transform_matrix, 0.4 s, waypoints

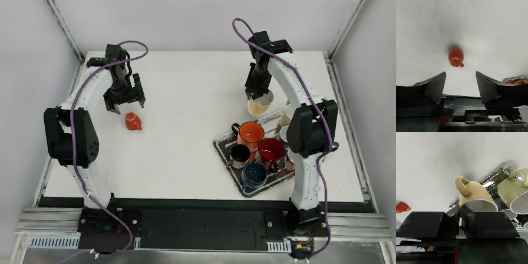R 418 -171 143, 28 2 -96, -31 -94 -11, 7. L 388 269 114, 28 1 -96, 31 -95 8, 83. Camera -182 -6 940, 49 3 -87, 2 -100 -2
right matrix: 0.908 -0.310 0.284 0.418 -0.329 -0.944 0.022 -0.171 0.261 -0.113 -0.959 0.143; gripper: 0.007
left matrix: 0.909 0.309 0.281 0.388 0.319 -0.948 0.011 0.269 0.269 0.079 -0.960 0.114; gripper: 0.083

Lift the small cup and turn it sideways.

right matrix: 0.932 -0.308 0.192 0.404 -0.299 -0.951 -0.073 -0.184 0.206 0.011 -0.979 0.122; gripper: 0.000
left matrix: 0.932 0.316 0.179 0.375 0.307 -0.949 0.074 0.279 0.193 -0.014 -0.981 0.092; gripper: 0.082
